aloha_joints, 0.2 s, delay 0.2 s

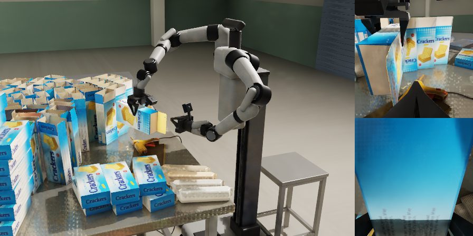R joints -81 29 -82 -89 -3 23 -70, 480 -67 241, 5 -7 -100, 87 49 1, 55. L joints -23 68 -72 -112 31 -44 -8, 340 52 225, 48 -88 4, -88 -48 -2, 0. Camera 919 1697 871, -32 -88 -34, -94 35 0
[-0.399, 1.193, -1.253, -1.957, 0.548, -0.776, -0.134, 0.00, -1.408, 0.504, -1.439, -1.549, -0.049, 0.399, -1.215, 0.62]

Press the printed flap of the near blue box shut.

[-0.399, 1.098, -1.119, -1.875, 0.682, -0.695, -0.256, 0.00, -1.409, 0.501, -1.441, -1.557, -0.048, 0.399, -1.216, 0.55]
